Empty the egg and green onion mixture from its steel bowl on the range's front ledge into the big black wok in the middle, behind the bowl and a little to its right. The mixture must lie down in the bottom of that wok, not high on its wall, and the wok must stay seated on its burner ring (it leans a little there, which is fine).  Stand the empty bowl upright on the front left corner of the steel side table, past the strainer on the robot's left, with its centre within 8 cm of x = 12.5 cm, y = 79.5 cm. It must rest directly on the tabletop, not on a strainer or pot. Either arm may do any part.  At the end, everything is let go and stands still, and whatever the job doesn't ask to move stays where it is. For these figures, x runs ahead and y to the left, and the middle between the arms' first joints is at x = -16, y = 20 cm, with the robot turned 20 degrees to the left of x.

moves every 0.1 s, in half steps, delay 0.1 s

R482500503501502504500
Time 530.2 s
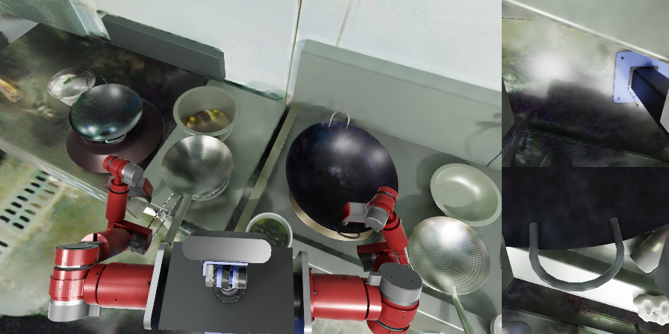C560 R604766344499600502600501493078e629749311 L388778373501600497600499493078e383756330

R463500507500502508500
R441500510501502514500e498492511
R427500512501504516500e498490513
R416498510499506516500
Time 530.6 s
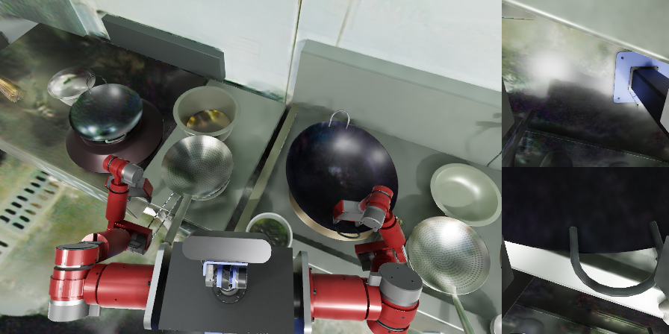C560 R594767346491600503599510491078e627749313 L388778373501600497600499493078e383756330

R394496511498506523500
R380492503498504521500
R376490494498506519500
R388494481496506513500e442506517
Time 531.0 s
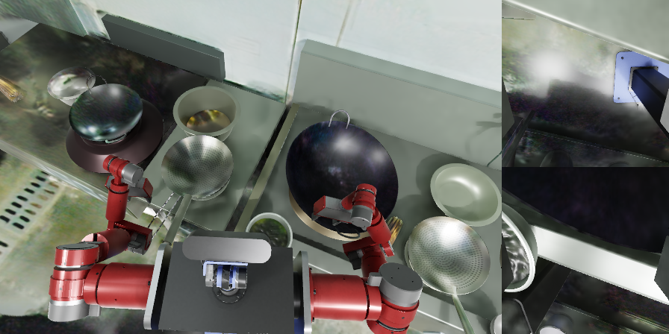C560 R571765347476597502596524485078e616750318 L388778373501600497600499493078e383756330

R402500468493504507500e443506511
R428514467493502504500
R446526466494502501500
R466526472
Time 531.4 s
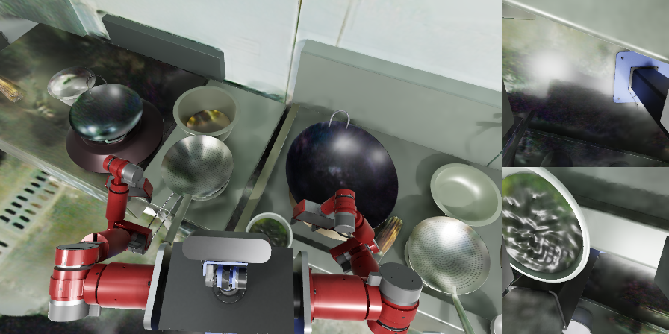C560 R552767341471596499594528480078e605752319 L388778373501600497600499493078e383756330

R478520480496500499500
R490510490
hold
hold
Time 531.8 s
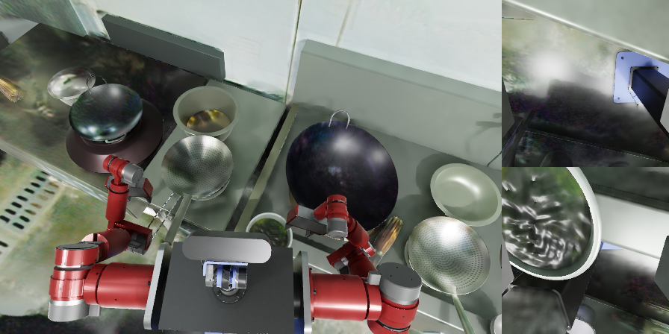C560 R548770338472596497594527479078e603755317 L388778373501600497600499493078e383756330

hold
R497516494500504500492
R493534487500506500492
R491552477498506498484
R491564473498506498485
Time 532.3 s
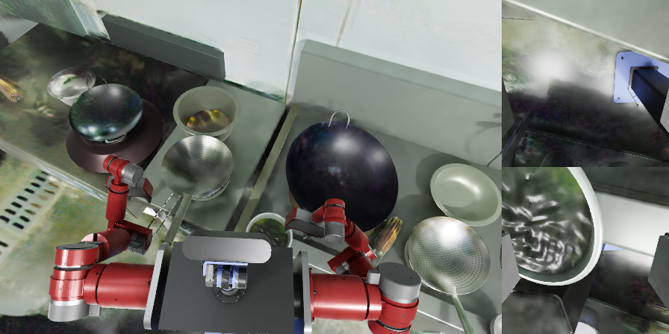C560 R547775336472596498593527476066e603757313 L388778373501600497600499493078e383756330

R489568476498504498483
R490566480497504496486e497530444
R491554487498502498488e491524455
R488542490498500500490
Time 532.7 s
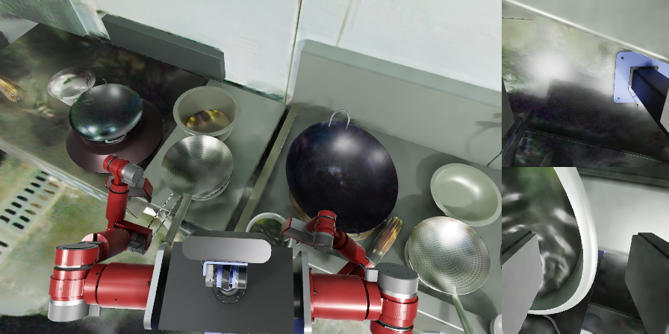C560 R544789332473596499593526472042e605763302 L388778373501600497600499493078e383756330

R493530495500500498494
R495520497
R500508500500500500465
R502502500500500500466
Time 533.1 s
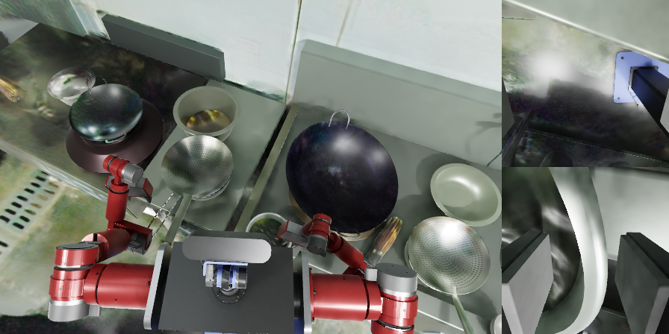C560 R542795331473596499593526472025e605765298 L388778373501600497600499493078e383756330

R500500500500500500484
R500500500500500500489
R500500500500500500489
R502500500500500500489
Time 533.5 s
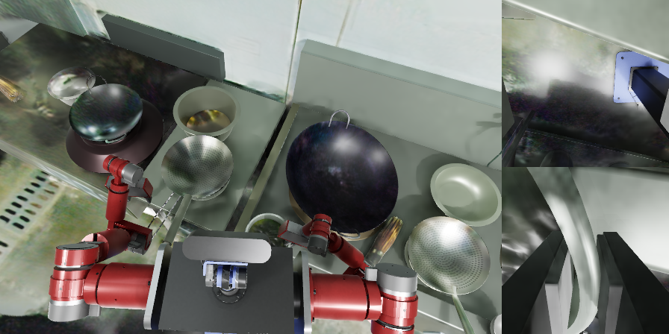C560 R542795331473596499592526472011e605765298 L388778373501600497600499493078e383756330

R502502500
hold
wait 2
R500488502500496500490
R501474506500494502490
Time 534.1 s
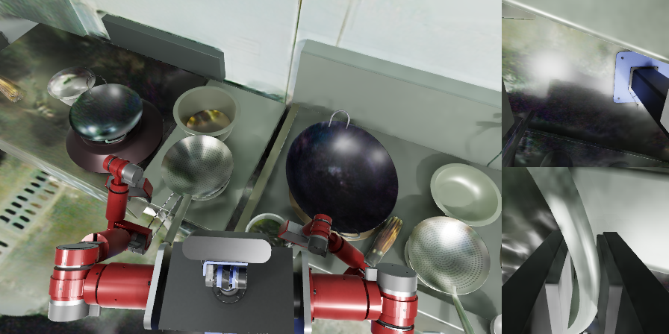C560 R543794331473596498593526472011e605765299 L388778373501600497600499493078e383756330

R502454512503490506490
R503442514505486507490
R505426524508484509490e479484541
R510412531510482508490e474478552
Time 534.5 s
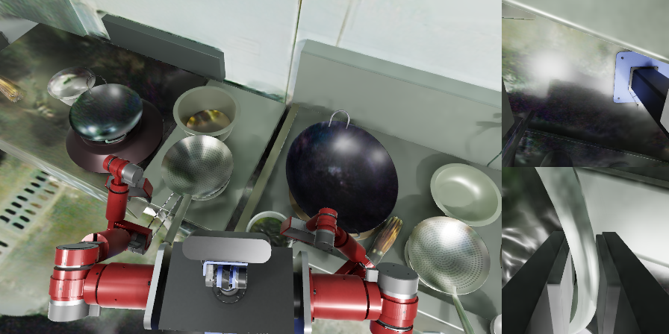C560 R544784333470595497594529481010e604762305 L388778373501600497600499493078e383756330

R518404541514484509490
R531400553516486509490
R544404559520490506490
R554410559522492506490
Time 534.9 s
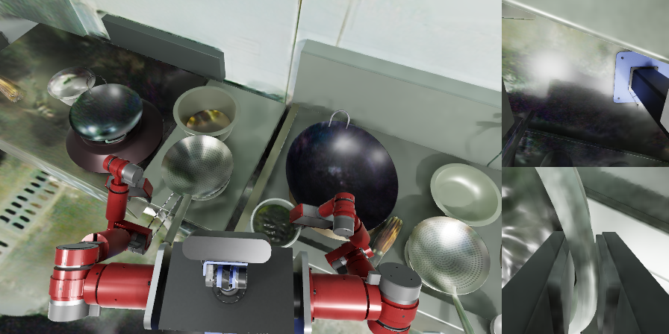C560 R550764342464593502593536496010e602754318 L388778373501600497600499493078e383756330

R566422558521494504490
R575430561522498500490
R587446560520500496490
R595460559519502494490
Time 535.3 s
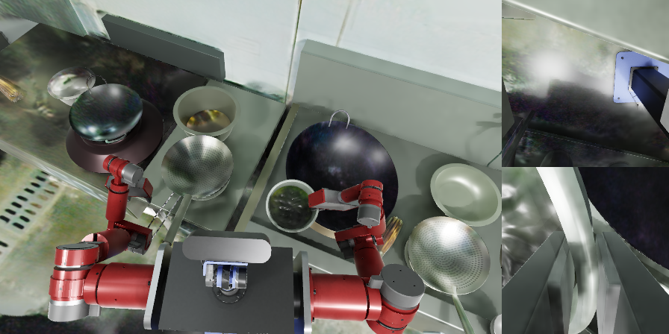C560 R565748355463592515593537506010e611744326 L388778373501600497600499493078e383756330

R601476558518504488490e574470494
R603490557515506485490e570476484
R607506557513508481490
R603516557512506477490
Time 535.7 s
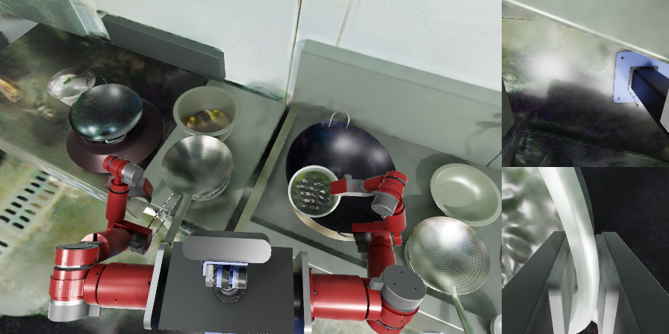C560 R586744368472592528596527508010e624739325 L388778373501600497600499493078e383756330

R596524553509506474490
R591528549507508472490
R578528544503506475490
R564526536502504477490
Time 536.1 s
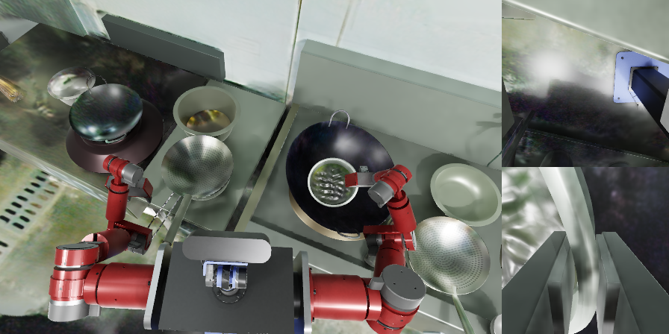C560 R607749380492593535600507505010e633737320 L388778373501600497600499493078e383756330

R548520527503504483490
R536514519502504487490
R520508510501502494490
R504502501
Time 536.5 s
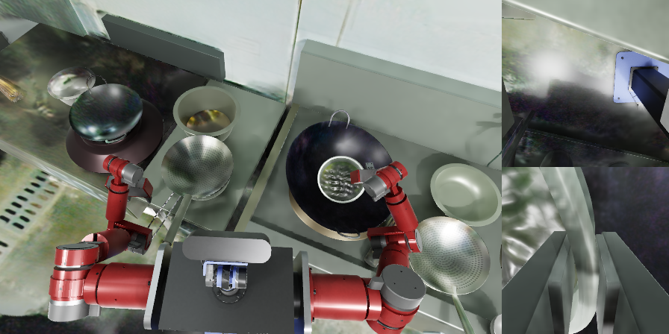C560 R616753385504593537600495503010e636736319 L388778373501600497600499493078e383756330

hold
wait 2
R519506513500502490490
R536512526500502480490
R549518533503504473490
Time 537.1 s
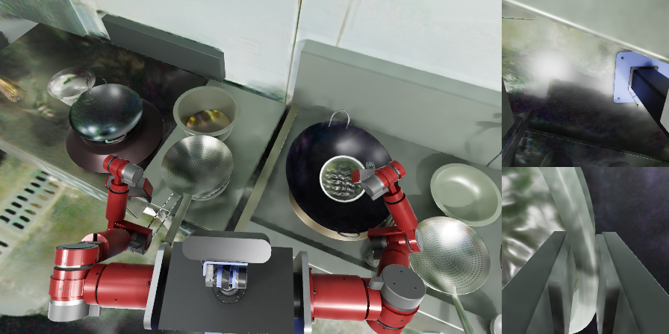C560 R619755387509592537599489502010e636735319 L388778373501600497600499493078e383756330

R559520539502506467490
R561520539501504463490
R559516541503504463490
R552512537501502465490
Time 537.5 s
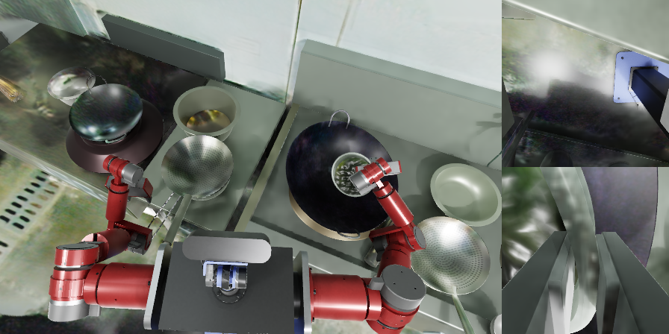C560 R632759396534586538593464498010e636733320 L388778373501600497600499493078e383756330

R543506532501500465490
R530500527502500467490
R518496521502498469490e494488511
R501490514502496469490e494490511
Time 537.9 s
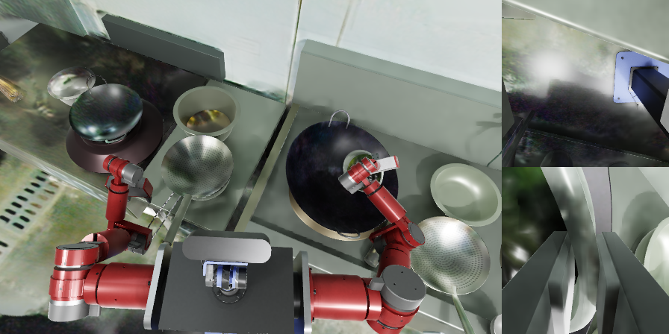C560 R640760403555573539581441497010e634732322 L388778373501600497600499493078e383756330

R489484506502494471490
R476486503503494473490
R471488498503494475490
R469490496506492476490
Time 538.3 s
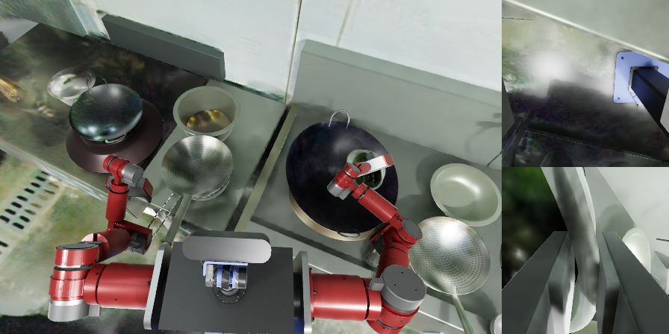C560 R638756404569559543565424498010e631731324 L388778373501600497600499493078e383756330

R471492496508494476490
R484488499511494475490
R494480503514494479490
R514468508512498487490
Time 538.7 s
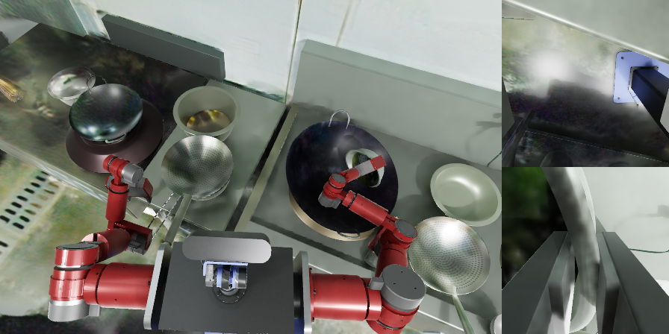C560 R633753404576541551550414495010e629733324 L388778373501600497600499493078e383756330

R527456513513500491490
R527458513509500494490
R522468510506500499490
R511482506
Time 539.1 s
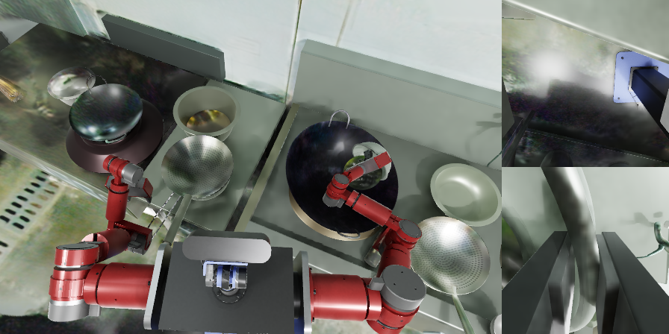C560 R638745406578533554546412488010e632732323 L388778373501600497600499493078e383756330

R502494502e497508496
R500498500
hold
hold
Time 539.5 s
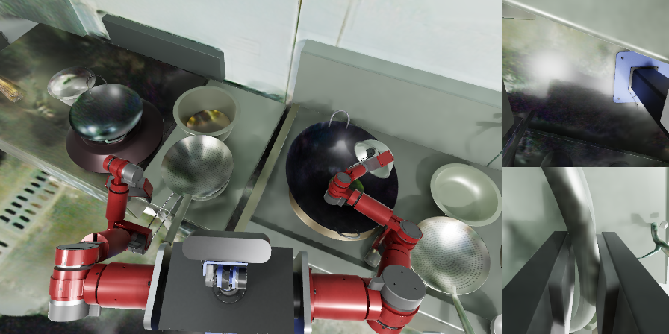C560 R639743407578532554546412487010e632732323 L388778373501600497600499493078e383756330

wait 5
R493502497501500506490 L500492512502502498500
R487502494501500514490 L498482523503504493500
R480502492502500520490 L496472533504504491500
R474500491503500526490 L498466543504504489500
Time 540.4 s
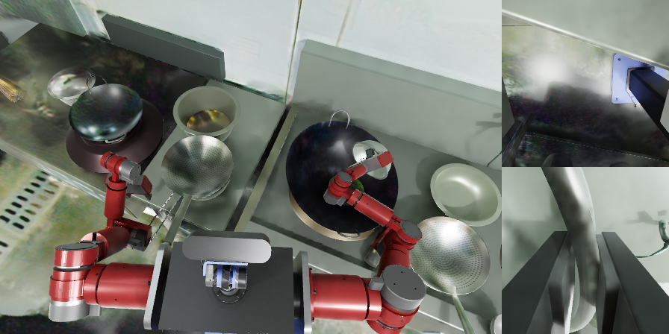C560 R637744406575538554552416487010e632732323 L388775376504600498599495490078e382753332

R467500488502498532490 L500456553506506487500
R460500485503498536490 L501448559507508484500
R454500483502500542490 L512438563507508482500
R447500480503500548490 L523430567508508480500
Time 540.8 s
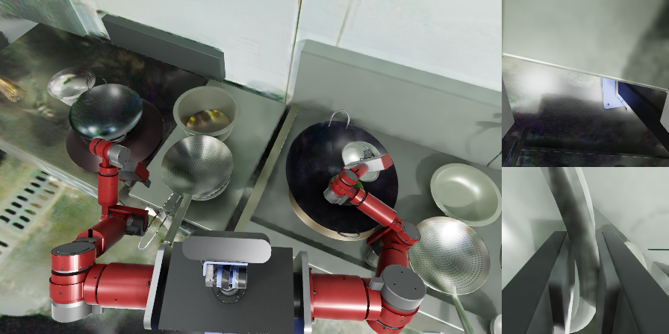C560 R629744403562555555572432486010e631733323 L389766388516599501598485484078e381744340

R441496479503500548490 L540432559508510478500
R438494475501500549490 L555434550504510479500e505438536
R434492474501500549490e463524507 L569440539503510483500e514444532
R432490475501500549490e457528508 L575444528501510485500
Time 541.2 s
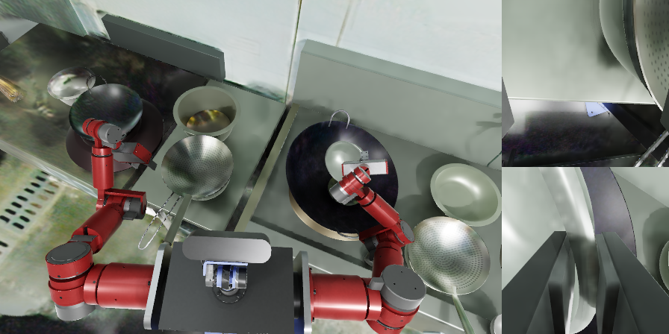C560 R616744397538574556592463485010e627735325 L399752400531595503592470476078e383731349

R423492472498500551490 L584446514499510486500
R421488471497502549490 L587448505498508488500
R411484471495502548490 L589452499496508491500
R406484467493502548490 L590454493496508493500
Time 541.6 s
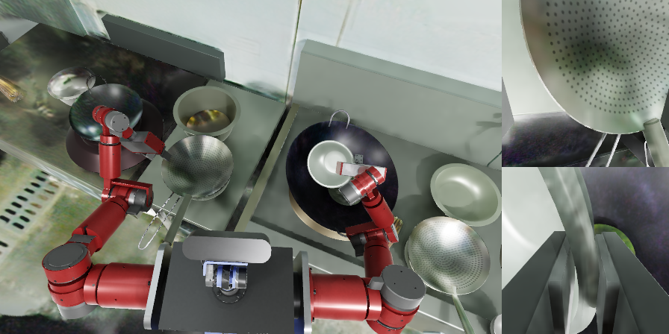C560 R600742391509584554599500484010e617739327 L417741402541591499587461471078e391722354

R396486467491502547490 L591456486496508493500
R388488467486502543490 L592458482496508493500
R384494468483502536490 L591464478497506494500
R382504468481502530490 L593468476495506497500
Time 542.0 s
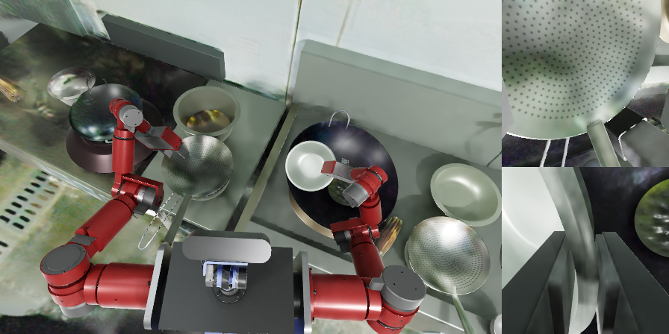C560 R577739383481587546593531479010e603741331 L437732399545589494584455468078e402715355

R382510468479502527490 L594472471496506499500
R384516468476502523490 L594476469496506499500e544478494
R387518465473502520490 L592486470496506501500e539482492
R387520463472502516490 L586494471496506503500
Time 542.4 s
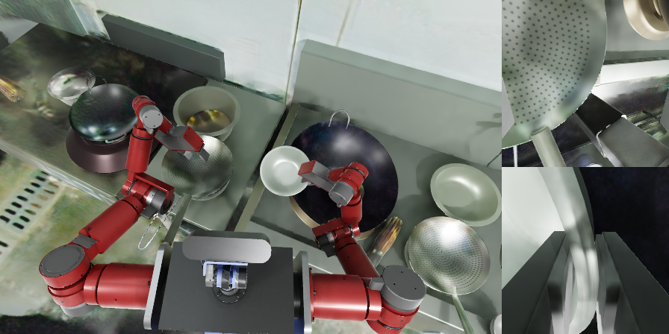C560 R552742376465588531584544469010e586741331 L457727393546588489582453467078e413710354

R397516465474504513490 L576502473496506503500
R410512465476504511490 L564510475
R426502468480504510490e468494494 L553516479498502502500
R441494471483504509490e481494498 L544518483
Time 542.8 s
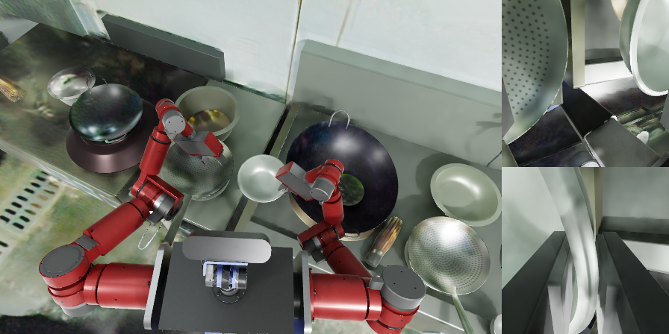C560 R531745369457589515578545457010e572741329 L473728388544589487582454465078e421708351

R462494481489504506490 L533514490498502502500e500500502
R471496485491504504490 L523512491e493498505
R484498491 L506506499
R497498496e507500503
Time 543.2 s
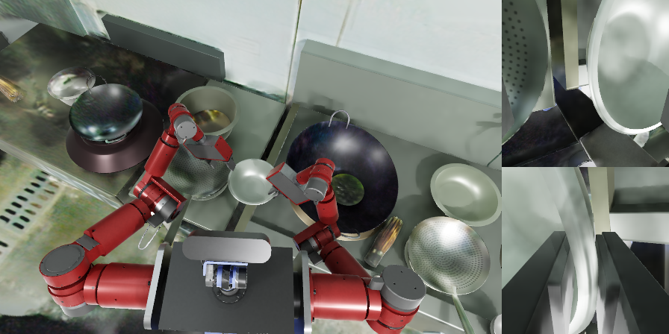C560 R523744365454588509575544451010e569740328 L479731386543589485582455465078e422708351

Re511500504
hold
hold
hold
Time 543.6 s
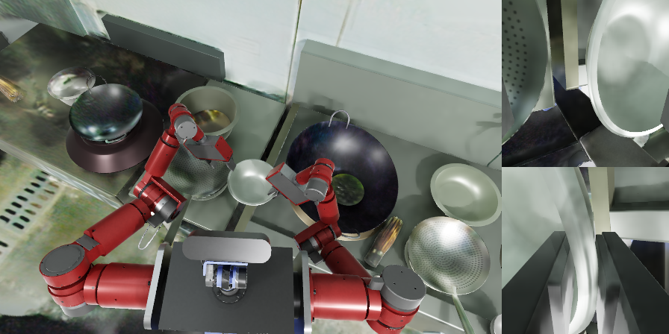C560 R523744364454588508575544451010e570740329 L479731386543589485582455465078e422708351

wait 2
L510514498498502502485
L522528496497502505485
L526536495497502505477
L527542495497504505481
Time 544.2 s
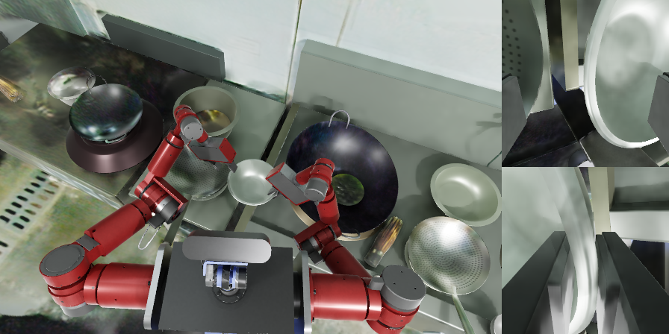C560 R523744364454588509575544451010e570740329 L482735386541590484583456465058e423708350

L521538492497502505486e498506500
L515532491498500502490e492514502
L506526497500500502493
L506518497500500500495
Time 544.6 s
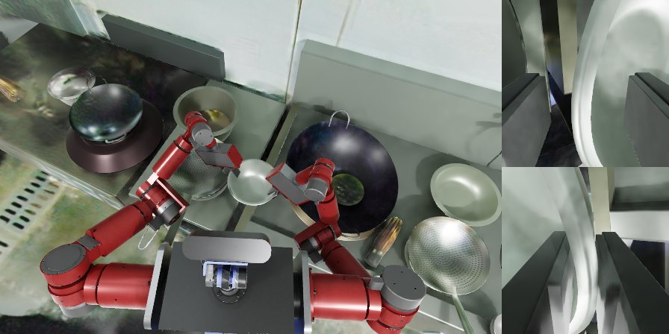C560 R523744364454588509575544451010e570740329 L487742384538591482583458464037e424710350

L504508497500500500465
L502502498500500500466
L500500500500500500484
L500502500500502500491
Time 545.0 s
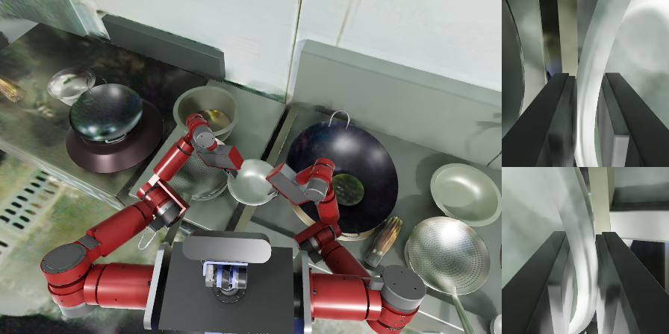C560 R523744364454588509575544451010e570740329 L487744384538591482584458465011e424711350

L500500500500502500491
L500500500500502500491
hold
hold
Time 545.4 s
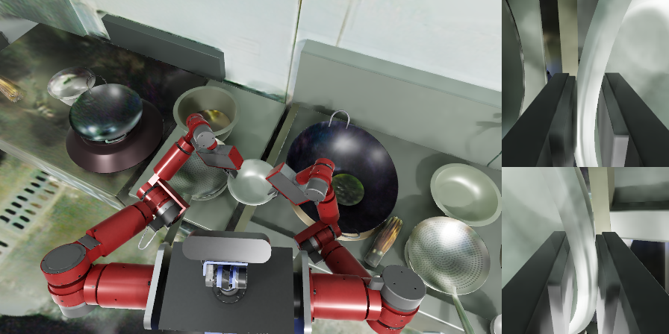C560 R523744364454588509575544451010e570740329 L487744384538591482584458465011e424711350

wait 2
R500500500502500500525
R500500500500500500525
R500500500500500500513
hold
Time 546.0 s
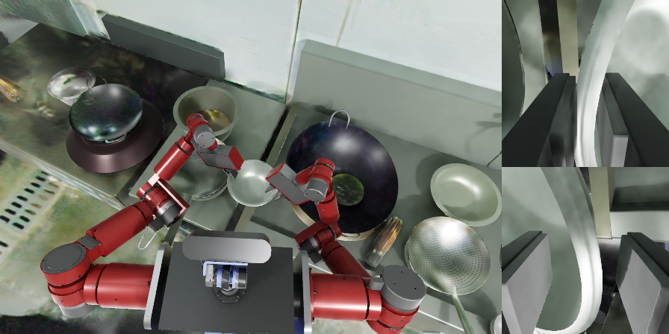C560 R523744364454588509575544451035e570740329 L487744384538591482583458464010e424711350

hold
hold
R510480498500500500505
R522458496500500500505
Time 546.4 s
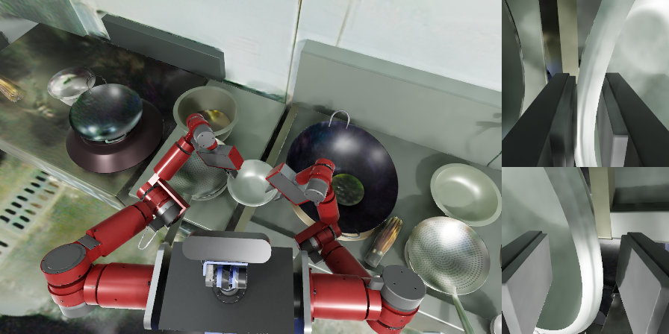C560 R523743364454588509575544451036e570739329 L487744384538591482583458464010e424711350

R522454498 L487496505
R518460499e523472526 L476492511500498498491
R508478500e530484519 L457488521500494498491
R507496505 L444484527500494500491e457498519
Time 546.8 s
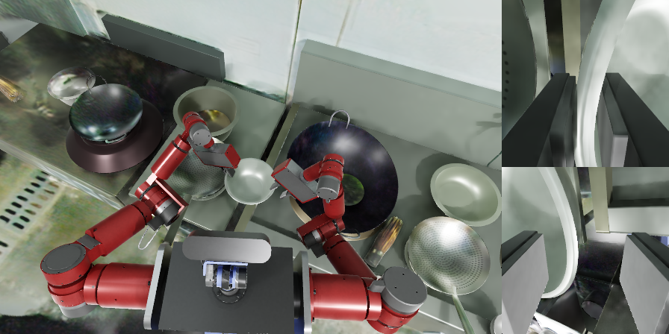C560 R527735363453588509575544451039e572734333 L483742386539590482584457465010e421711351

L425482535500492500491e447498521
L406482541500490500491
L396482539502488500491
Re517498505 L386484541502488500491
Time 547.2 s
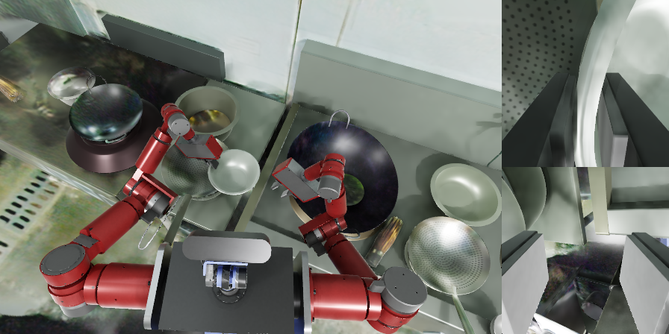C560 R528735363454588509575544451039e574733334 L466738393540590484585457471010e410711354

Re520498506 L381490538500488500491
L380492534500486500491
L379494528500484500491
L376496524500484500491
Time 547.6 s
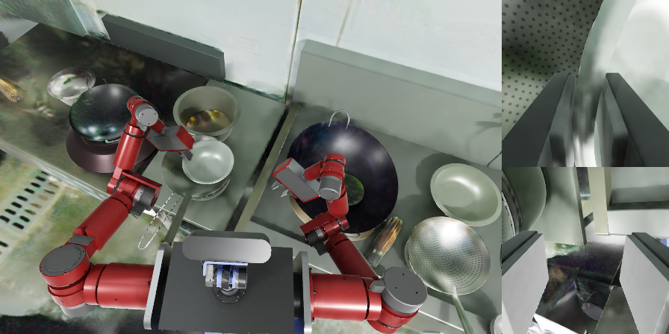C560 R528735364454588509575544451039e575733335 L440736400542590488588457479010e396712357

L378500520502486500491
L376500514500484500491
L375504508500484500491
L374506504500484500491
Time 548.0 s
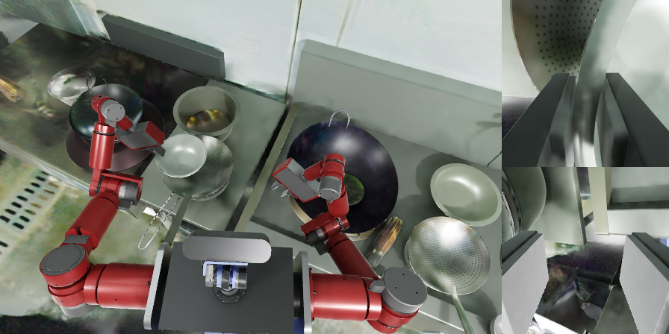C560 R528735363454588509575544451039e576733335 L414736403543590493589457489010e380713356

L376510500500482500491
L375514496500480500491
L378524489500480500491
L379532485500480500491
